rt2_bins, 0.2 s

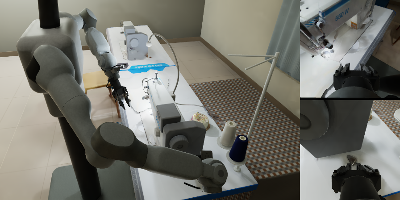R 530 -357 7, 14 60 -79, 98 -21 1, 18. L 279 116 74, 31 -45 -84, -82 -57 1, 36. Camera 191 -940 857, 17 80 -57, 98 -21 0

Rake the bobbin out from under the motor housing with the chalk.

0 126 133 128 128 128 128 220 128 128 128 128 128 128 156
